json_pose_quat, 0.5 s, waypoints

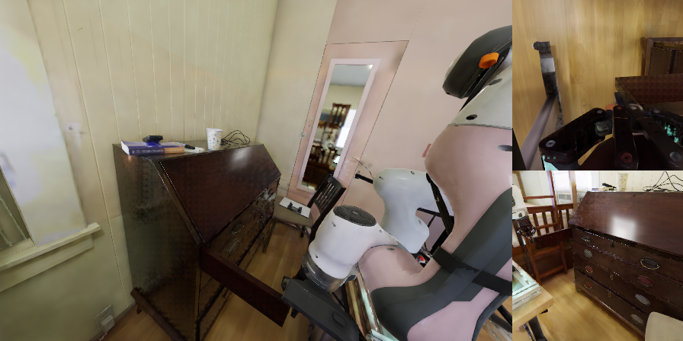R 274 276 -42, 9 1 -100, 99 -8 9, 0. Camera 348 584 438, 32 -89 -32, -91 -39 16
{"arm": {"position": [0.274, 0.276, -0.042], "rotation": [0.030, 0.732, 0.679, 0.037], "gripper": 0.000}}

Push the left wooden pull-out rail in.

{"arm": {"position": [0.366, 0.270, -0.047], "rotation": [0.073, 0.719, 0.687, 0.069]}}
